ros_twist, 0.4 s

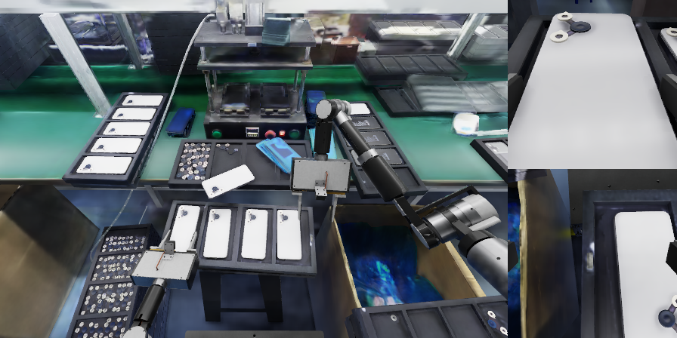R 488 -174 47, -60 3 -80, 9 100 -3, 82. L 477 225 -55, 95 -9 -31, -8 -100 4, 74. Base. Head 0 50. Camera 147 -2 653, 65 0 -76, 0 -100 0

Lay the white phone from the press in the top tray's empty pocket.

right_twist: {linear: {x: 0.000, y: 0.000, z: 0.000}, angular: {x: 0.00, y: 0.00, z: 0.00}}
right_gripper: {position: 0.082}
left_twist: {linear: {x: 0.003, y: 0.000, z: -0.019}, angular: {x: 0.01, y: 0.00, z: 0.00}}
left_gripper: {position: 0.033}
cmd_vel: {linear: {x: 0.000, y: 0.000}, angular: {z: 0.000}}
head: {pan: 0.00, tilt: 0.00}
